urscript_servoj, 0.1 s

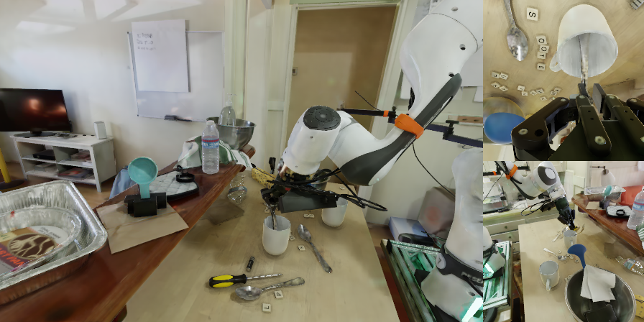R joints 2 -7 2 -148 -51 145 105, 478 -31 149, 25 -43 -87, 86 51 0, 16. Camera 411 593 516, 27 -90 -34, -96 -29 3
servoj([0.0353, -0.1258, 0.0368, -2.5911, -0.8906, 2.5253, 1.8396])
rq_move(208)

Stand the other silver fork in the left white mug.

servoj([0.0446, -0.1562, 0.0374, -2.5989, -0.8436, 2.5080, 1.7992])
rq_move(150)
